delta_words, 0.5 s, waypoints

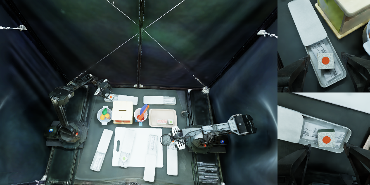R 274 1167 181, -14 99 -3, -25 0 97, 58. L -209 1158 531, 65 68 -34, -47 0 -88, 59. Camera 1234, 2 90 43, 100 -2 0

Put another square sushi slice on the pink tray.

R right 1 down 32 tipaway 0 open 1 L left 1 down 39 away 1 cw 1 open 1
